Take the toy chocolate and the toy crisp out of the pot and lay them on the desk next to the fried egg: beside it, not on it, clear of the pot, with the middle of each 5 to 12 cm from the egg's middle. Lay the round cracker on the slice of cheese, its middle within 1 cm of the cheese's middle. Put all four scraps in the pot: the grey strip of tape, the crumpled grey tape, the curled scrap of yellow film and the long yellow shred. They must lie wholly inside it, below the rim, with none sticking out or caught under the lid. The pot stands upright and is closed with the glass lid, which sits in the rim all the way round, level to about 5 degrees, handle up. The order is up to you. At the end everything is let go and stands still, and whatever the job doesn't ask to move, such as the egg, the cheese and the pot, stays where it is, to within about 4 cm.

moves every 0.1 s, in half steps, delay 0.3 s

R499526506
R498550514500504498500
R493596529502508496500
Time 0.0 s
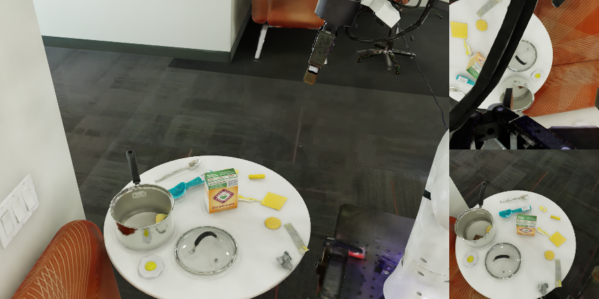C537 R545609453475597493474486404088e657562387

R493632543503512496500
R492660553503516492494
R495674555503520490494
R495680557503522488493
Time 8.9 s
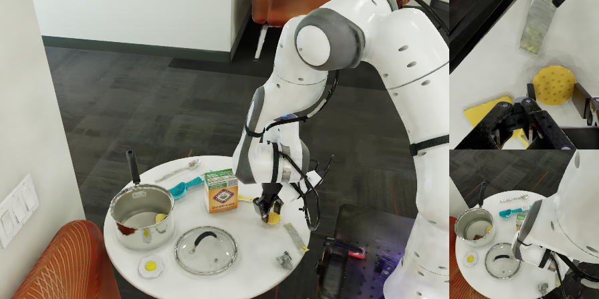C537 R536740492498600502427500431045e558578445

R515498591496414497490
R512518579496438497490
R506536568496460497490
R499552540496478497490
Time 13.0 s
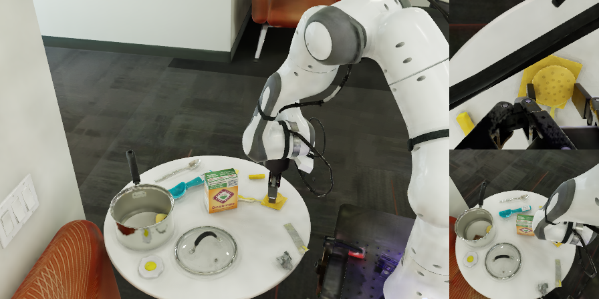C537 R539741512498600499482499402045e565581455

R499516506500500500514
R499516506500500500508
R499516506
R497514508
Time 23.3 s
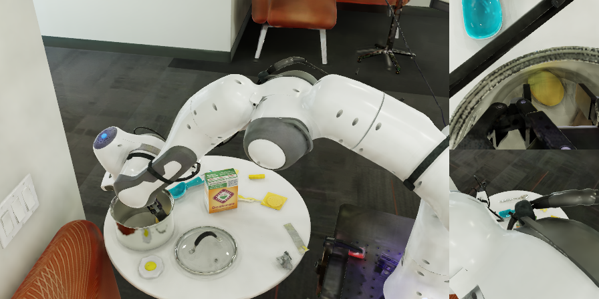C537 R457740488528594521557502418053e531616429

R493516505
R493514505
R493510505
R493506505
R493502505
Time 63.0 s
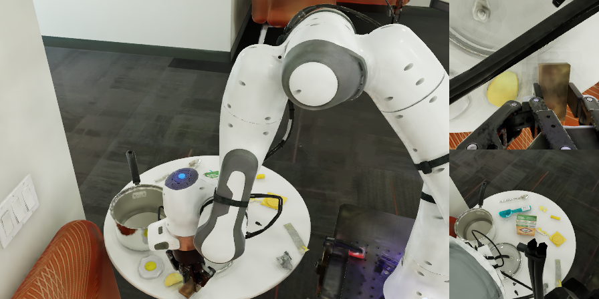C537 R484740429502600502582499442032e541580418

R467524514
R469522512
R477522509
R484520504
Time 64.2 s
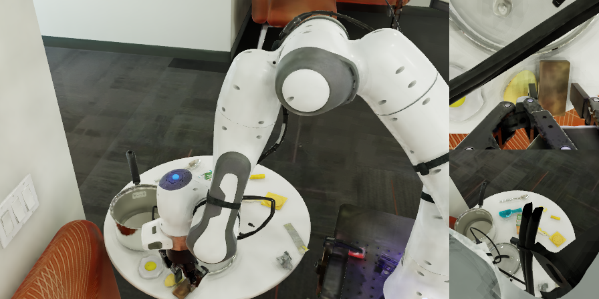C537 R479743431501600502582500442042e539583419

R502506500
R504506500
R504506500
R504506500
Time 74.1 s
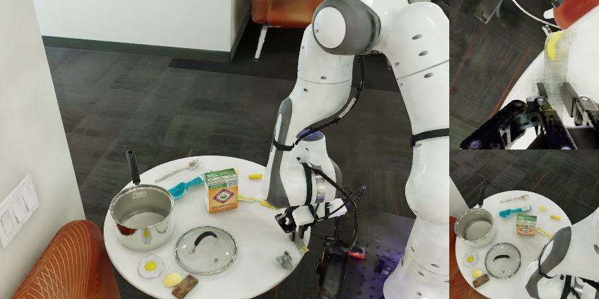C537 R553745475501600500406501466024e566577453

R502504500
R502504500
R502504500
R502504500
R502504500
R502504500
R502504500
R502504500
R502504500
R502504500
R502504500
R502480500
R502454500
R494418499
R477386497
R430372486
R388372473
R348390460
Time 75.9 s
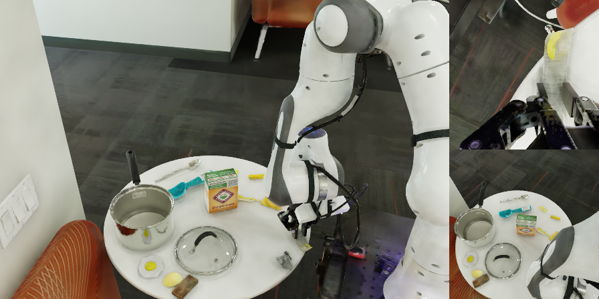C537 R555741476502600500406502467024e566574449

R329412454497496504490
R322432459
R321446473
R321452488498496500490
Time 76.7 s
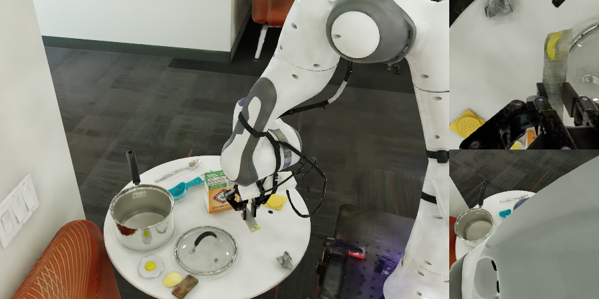C537 R515717468500600500406500465024e561561419

R313470533
R314472543502494496490
R312474547502494496490
R319478548500494496490
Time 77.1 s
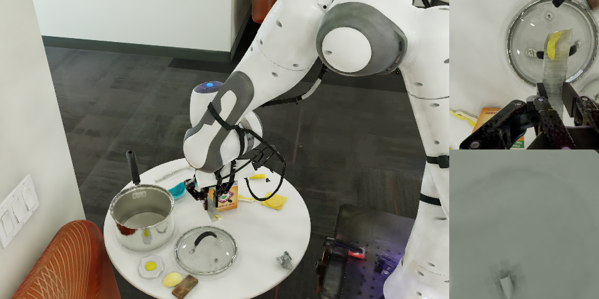C537 R490710470499600499407499464024e555564416

R324484546
R342510541
R356532538
R384578524500496498490
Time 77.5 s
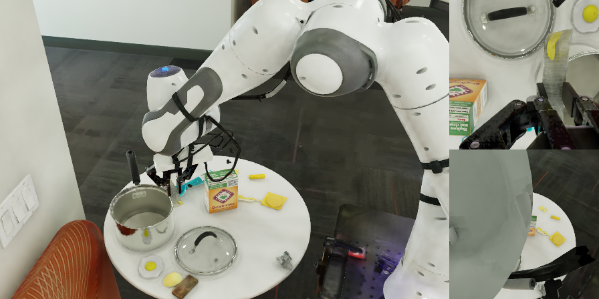C537 R466704476499600500407499462024e547573418

R407612511
R436632500
R453638492
R460622489497496504490
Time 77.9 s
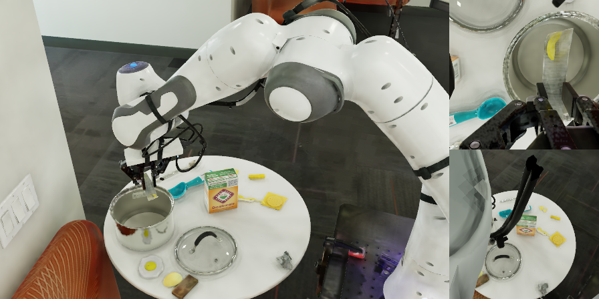C537 R451707482501600501408501462024e538587422

R460608489497498506490
R460586487497498508490
R460572485495498509490
R460554483495498509490
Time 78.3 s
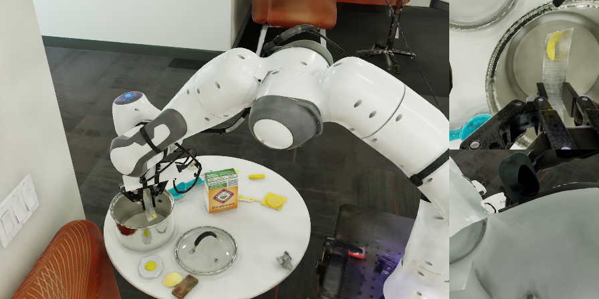C537 R449727483504600501408504461024e533601425

R460544483495500509490
R460526483495500509518
R462514483495500509518
R462506483495500509518
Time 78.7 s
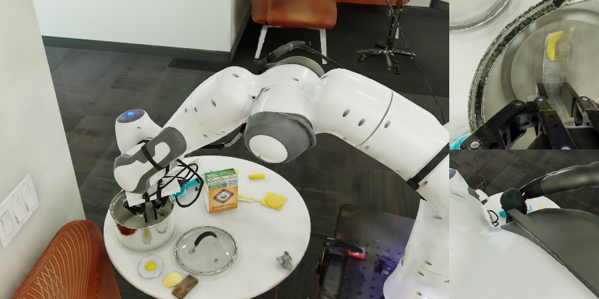C537 R449738483504600502408504460024e531609426

R464504482495500509510
R466504482495500509500
R466504482495500509500
R472504485497498506500
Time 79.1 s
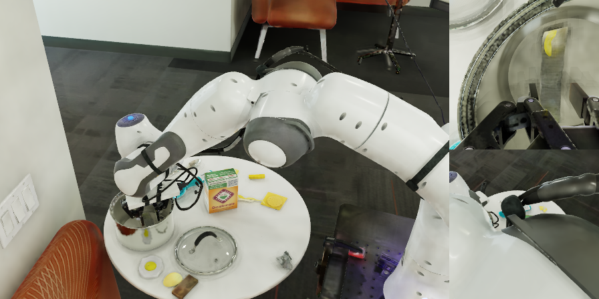C537 R449740484504600502408504460041e531612427

R481504490
R492504497
hold
hold
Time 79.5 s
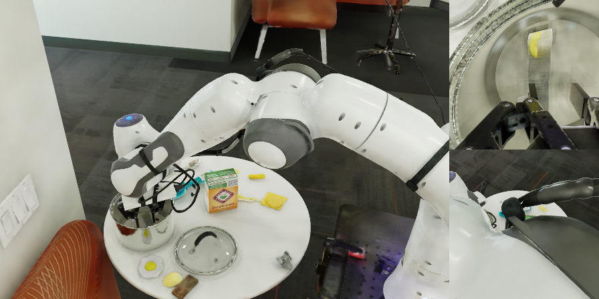C537 R445740482501600500408501461042e531613427

hold
hold
hold
hold
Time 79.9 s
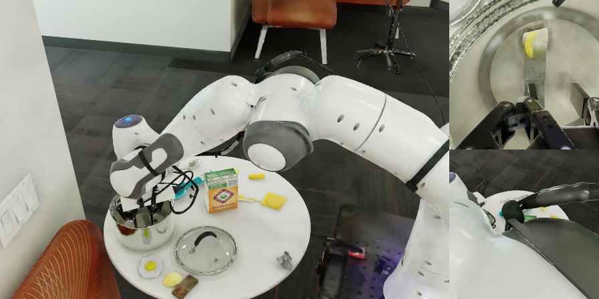C537 R444741481500600500408500461042e531614427

hold
hold
hold
hold
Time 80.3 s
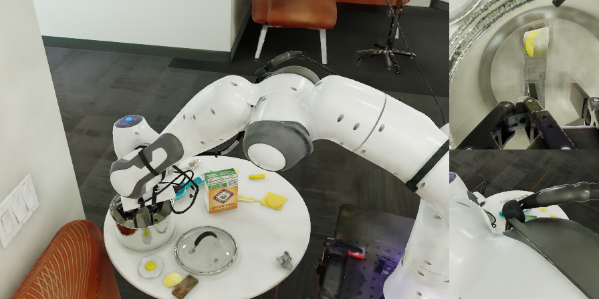C537 R444741482500600500408500460042e531614427

hold
hold
hold
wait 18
R498476500
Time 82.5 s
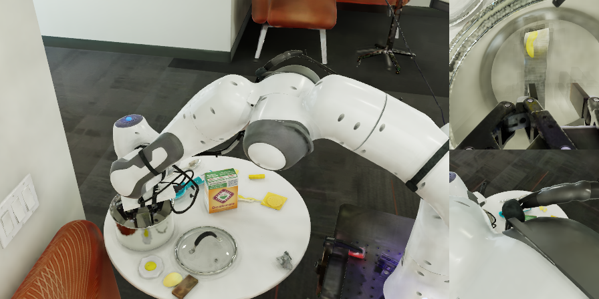C537 R445741481500600500408500460042e531613427

R498452500
R502406500
R508370501
R535356508500492496500
R564354516501482494500
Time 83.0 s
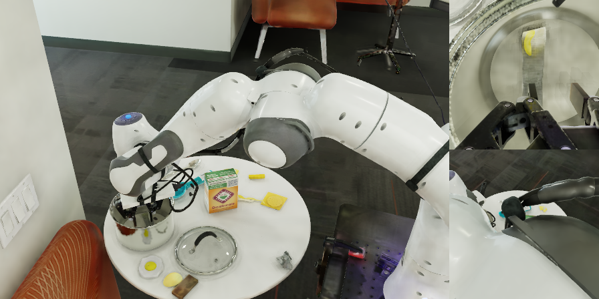C537 R444738481499600500408499460042e531611427

R613380531503470494500
R648408540505462493500
R675438549505454495500
R684456554506450499500
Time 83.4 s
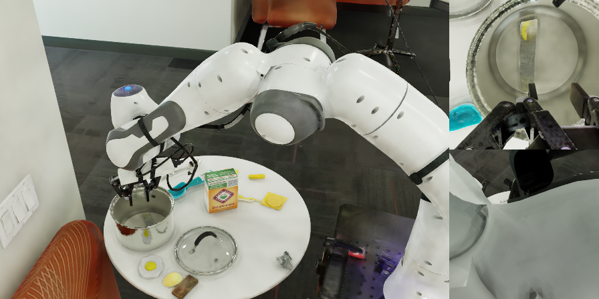C537 R444718483497600500410497456042e535596425

R686464556508444501500
R682464552506440503500
R673460549507438505500
R667456548505438507500
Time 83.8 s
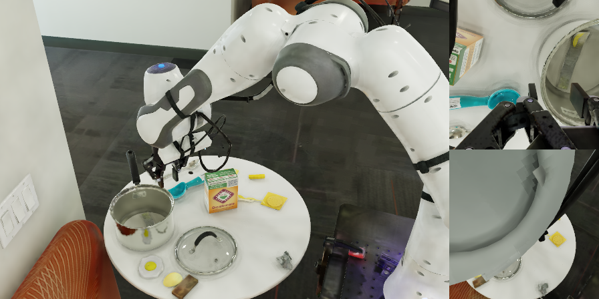C537 R467709492498600502423499437042e545579427

R663454551505440509505
R660454553505442509505
R647466553507448507500
R635478552505454507500
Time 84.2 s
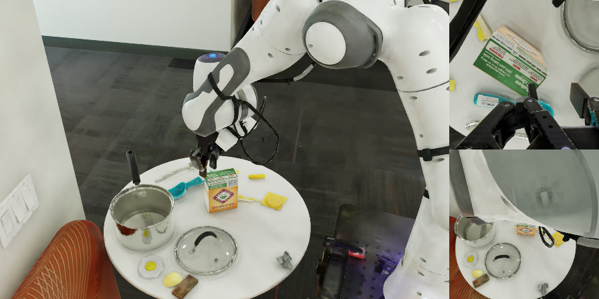C537 R493705500495600503445499416043e558567431

R602514544505462507500
R576546541505470507500
R536588534505480505500
R506624530504486503500
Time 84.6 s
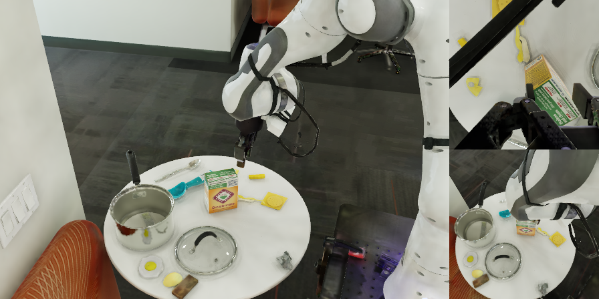C537 R518702507491600502469499405047e572560435

R484640530502492502500
R472646532
R466628538
R467612544
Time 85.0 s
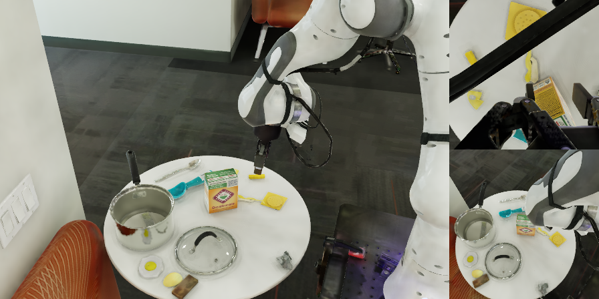C537 R527712508489599501480499402047e574563441

R469586546
R473566544
R477544543504502503500
R479528539504502503500
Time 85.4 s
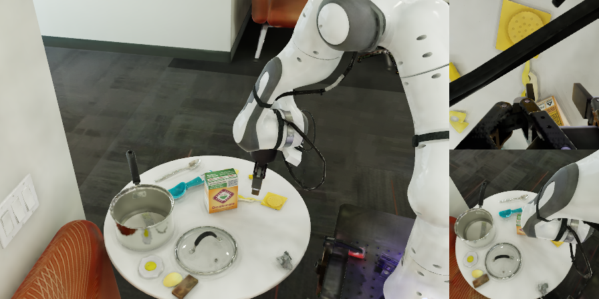C537 R525729507490599500481499402047e567573450

R480518537
R482514534
R484512532
R484514532
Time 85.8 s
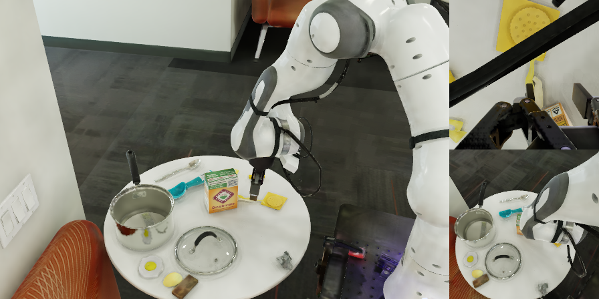C537 R524735508490599501481499402047e565578453

R487514528
R491512521
R495508513
R497502504
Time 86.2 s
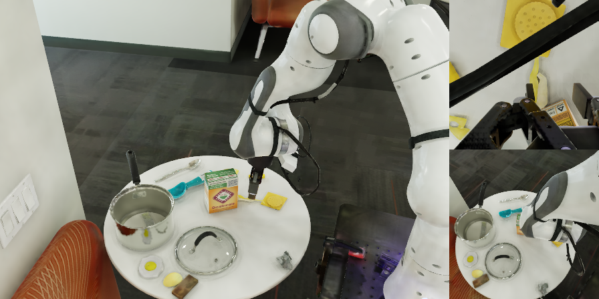C537 R523735511489599502481500402047e565579454

hold
R500494496
R502494496
R502494496
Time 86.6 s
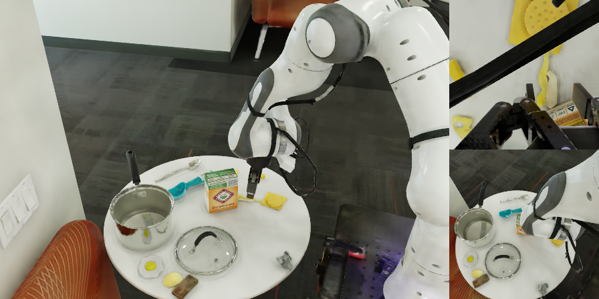C537 R522737513488599503481500402047e565581455

R504496498
R504496498
R504496498
R504496498
R504496498
R504496498
R504496498
R504496498
R504496498
R502496498
R502496498
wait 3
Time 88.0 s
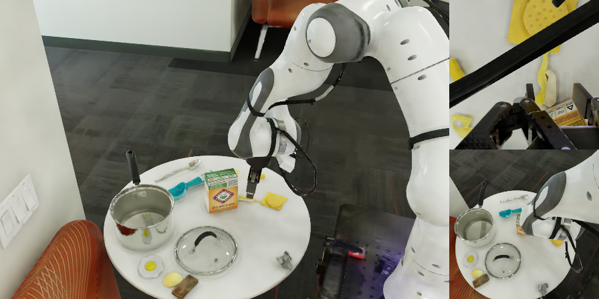C537 R522736513488599503481500402047e565581455

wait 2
R500506502
R500512504498500498500
R498514504
R499520506498500496500
R499526506497500494500
R499528508497500494500
R497532508497500494500
R493536509497502494500
R491534509
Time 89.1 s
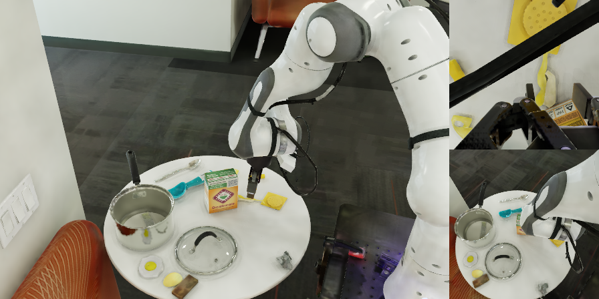C537 R522736513489599503481500402047e565581455

R489536509
R489538511
R489536511
R491536511
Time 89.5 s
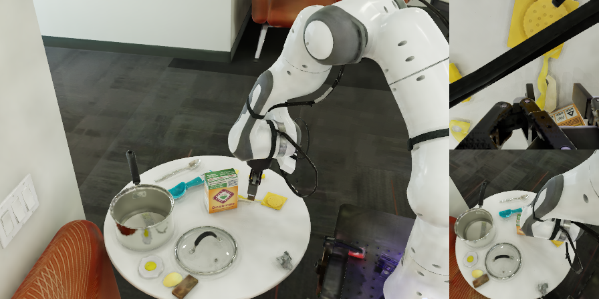C537 R523738512490599502481500402047e564582455

R491536511
R491534511
R491534511
R491534511
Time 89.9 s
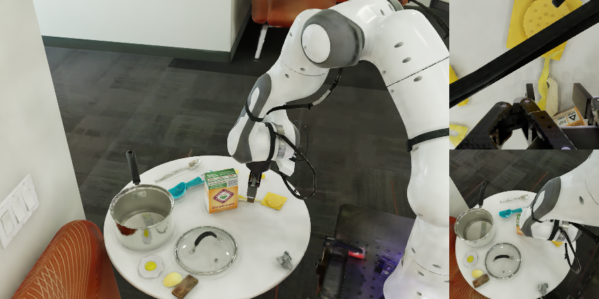C537 R523741512490599502481500402047e563584456

R491536511
R491536511
R489536511
R489536511
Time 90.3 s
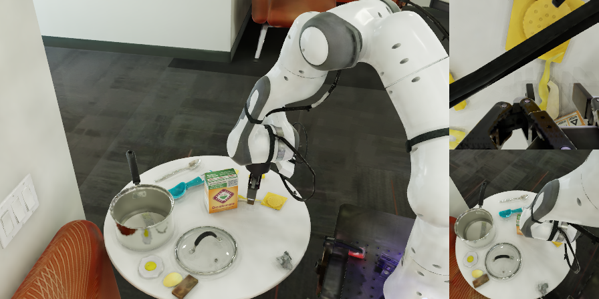C537 R523742512491600501481500402047e562586456

R489536511
R489536511
R490536513
R490536513
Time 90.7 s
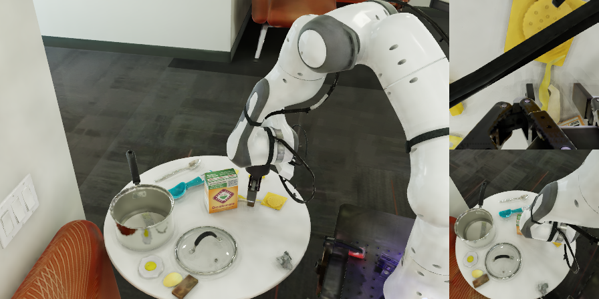C537 R523744512491600501481499402047e562587457

R490538513
R500500500500500500500
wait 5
R500500500500500500460
R500500498500500500460
R500500498500502500460
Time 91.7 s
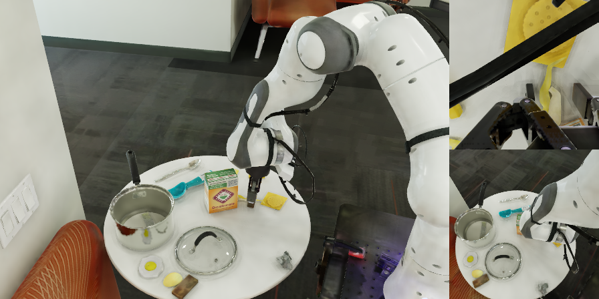C537 R523745512491600501481499402047e562588457

R500498496500502500467
R498500496500500500476
R498500496500500500479
R498500498500500500480
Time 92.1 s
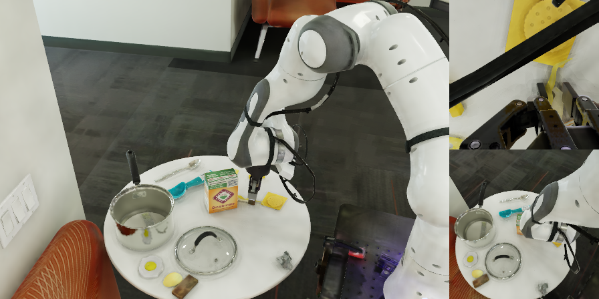C537 R523745512491600501482499402022e562587457

R498500498500500500480
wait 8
R502492500
R504484502
R506476501
R508472503
R510448501
R510428501
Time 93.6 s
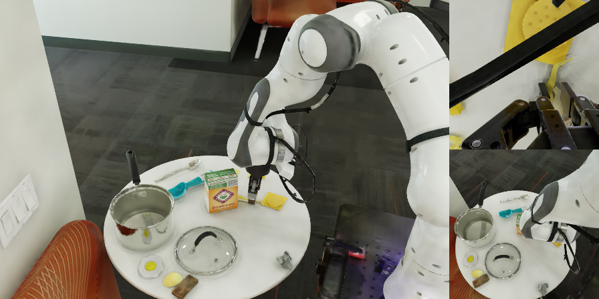C537 R523744512491600501482499402020e562586457

R510388499
R511354495
R511332491496502497490
R510320487496502497490
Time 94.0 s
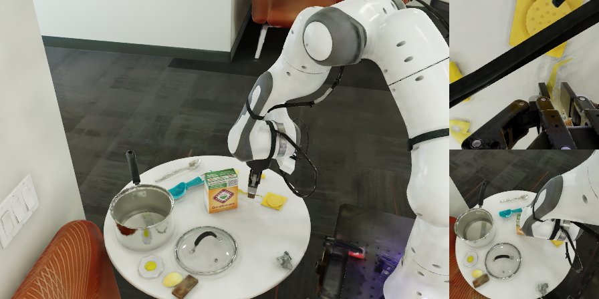C537 R523737513490599503482501402020e564581454

R499332478496502497490
R490348471493502495490
R461386460493502495490
R434418456495502493490
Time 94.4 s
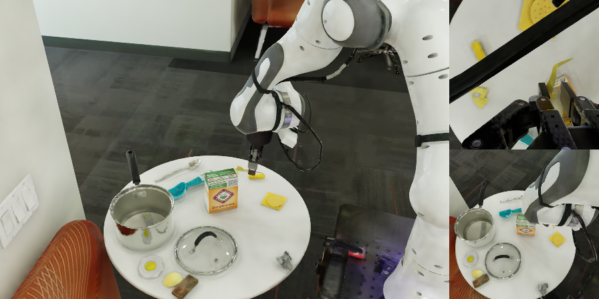C537 R522714515490599503482501402020e570567445

R397466448495502493490
R370500443497502490490
R351526448497502490490
R339542453497502490490
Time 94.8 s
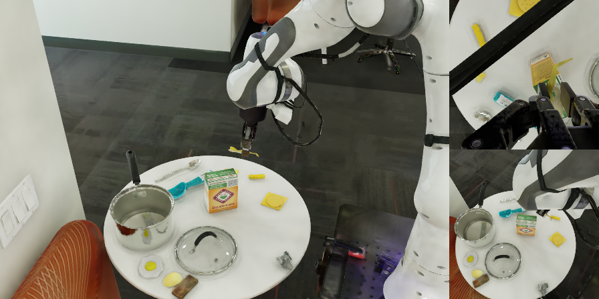C537 R515696509490600502482500402020e574558435

R334552460497502490490
R332556464497502488490
R331558466497502488490
R329558467499502488490
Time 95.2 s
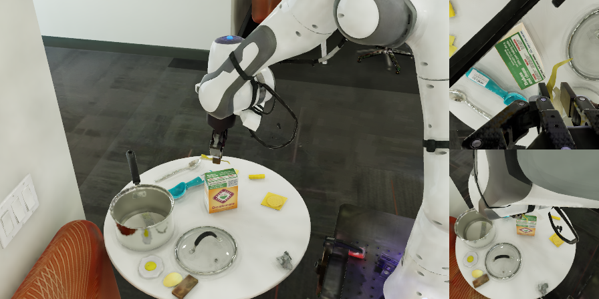C537 R494696498492600501483500402020e567561431

R326560465499502490490
R326564465499502490490
R343582469499502490490
R360602475499502490490
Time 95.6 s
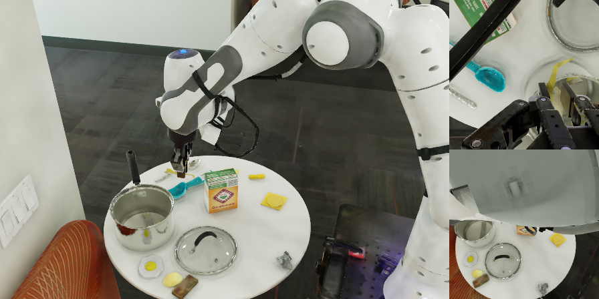C537 R471701489495600501482500402020e554571430

R398624486499502492490
R429638497499502492490
R458636505499502494490
R475626509
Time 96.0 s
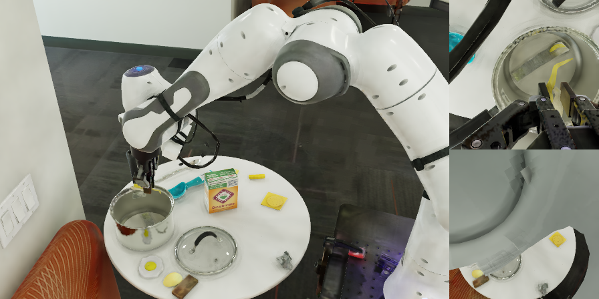C537 R450709481497600500482500402020e542585429

R481606508
R481590510
R481572508
R481560506
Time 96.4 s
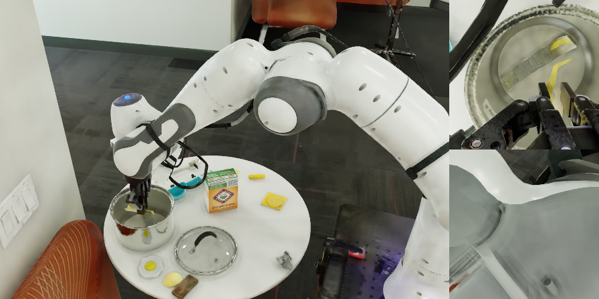C537 R446727479501600500482500402020e535600431

R481542506500502502518
R480530504500502502518
R482522504500502502518
R484520504498502502510
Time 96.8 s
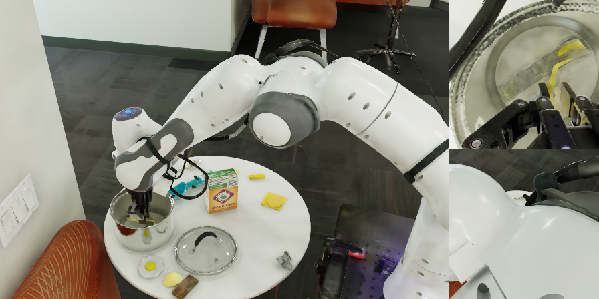C537 R446735480501600500482500402020e534607432

R486520504
R488522503
R490520501
R490514501
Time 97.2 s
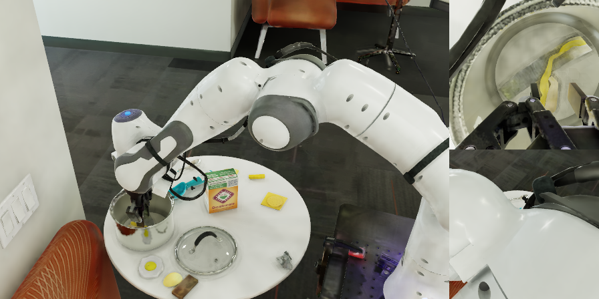C537 R445736480501600500482500402038e533608432

R492506501
R496498498
R500496498
R502494498
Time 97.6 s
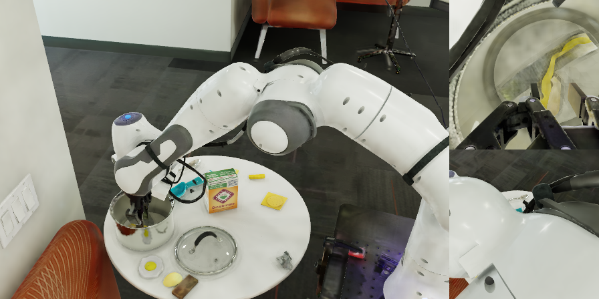C537 R444739481500600500481500402038e533611433

R504496498
R506496497
R505498495
R505498495
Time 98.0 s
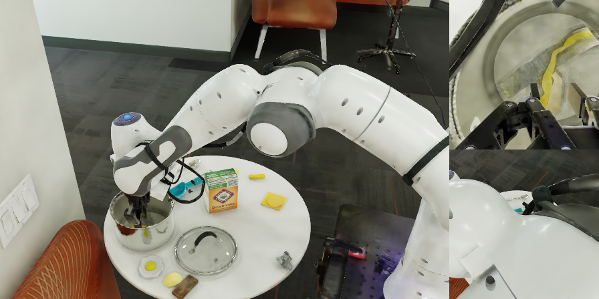C537 R443739481499600500481500402038e533612433

R504496498
R504496498
R502496498
R502496498
